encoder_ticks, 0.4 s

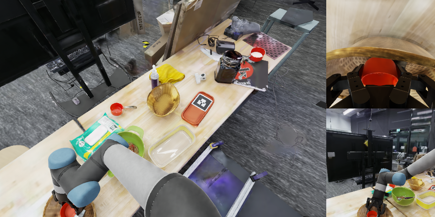R joints -183 -79 121 -120 -59 69, 442 242 33, -14 53 -84, -96 -26 0, 57. Camera 146 2 771, 29 -42 -86, -83 -56 0
-30,1147,3420,683,1381,2832,57

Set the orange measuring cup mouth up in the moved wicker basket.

-30,1150,3420,681,1382,2833,22
